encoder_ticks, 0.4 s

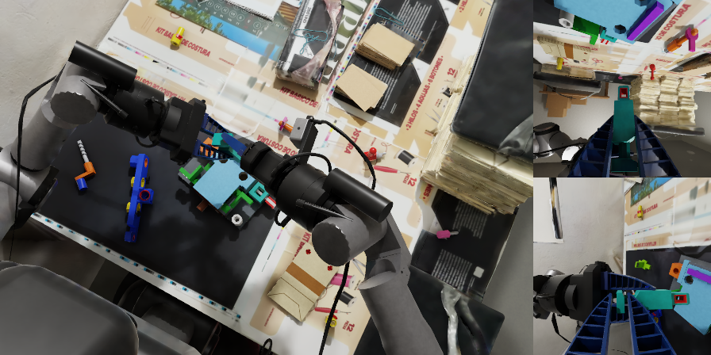R joints -46 -66 35 -114 -111 39 -50, 400 -7 253, 26 87 -41, 4 -43 -90, 20. L joints -38 31 -8 -109 79 82 -59, 399 -3 210, 16 -82 -55, 97 24 -8, 24. Camera 229 -168 971, 19 10 -98, 44 -90 0
1530,1298,2446,755,780,2489,1476,20,1620,2395,1962,811,2952,2985,1374,24

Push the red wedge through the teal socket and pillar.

1614,1235,2363,737,707,2538,1340,32,1620,2395,1962,811,2952,2985,1374,9
